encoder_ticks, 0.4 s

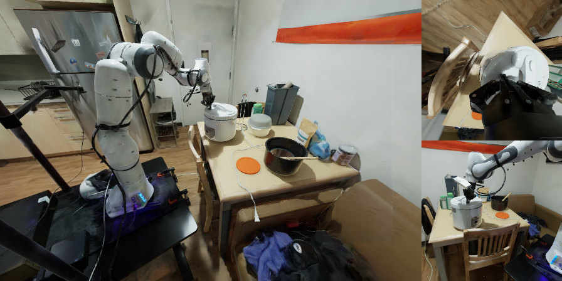R joints 10 16 16 -105 -8 134 109, 621 288 255, 22 8 -97, 96 17 23, 0. Camera 65 -611 675, 44 70 -56, 85 -53 0
2165,2235,2232,855,1952,3572,3285,0

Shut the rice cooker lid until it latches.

2163,2235,2232,857,1956,3567,3283,40
